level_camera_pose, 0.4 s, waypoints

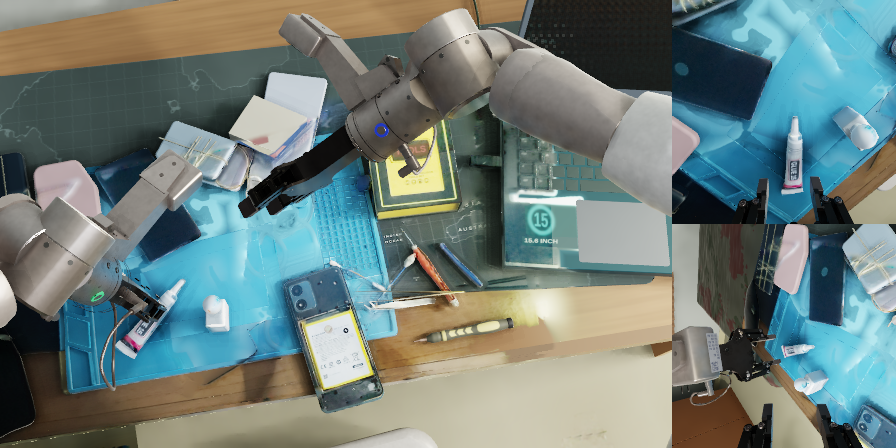R -77 799 295, -73 60 -31, 50 79 35, 40. L -227 890 215, 6 99 9, 81 0 -59, 39. Camera 969, 0 95 32, 100 0 0
R481700324427560469550579535040 L443723304506599509581500441039

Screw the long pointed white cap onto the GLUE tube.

R481700324426560469549579536040 L443721303506599509581500441040
